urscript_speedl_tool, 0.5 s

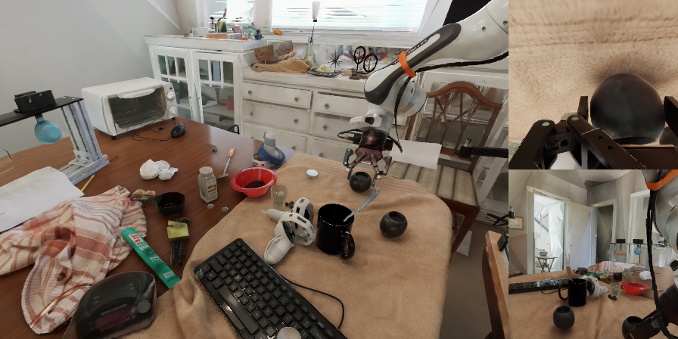R 345 475 720, -31 78 -54, 84 -3 -53, 73. Camera 503, 0 51 86, 100 0 0

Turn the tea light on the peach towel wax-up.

speedl(in_tool([0.001, 0.000, 0.000, 0.00, 0.00, 0.00]), a=5)
rq_move(0)
